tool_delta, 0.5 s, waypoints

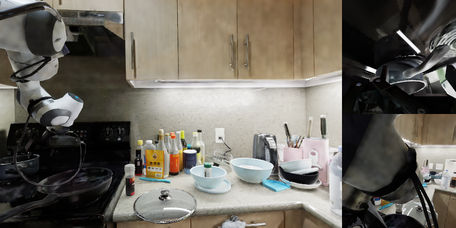R -614 191 772, -61 77 18, -45 -14 -88, 85. Camera 387, 0 1 100, 100 2 0

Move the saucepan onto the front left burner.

R429515562487490461499
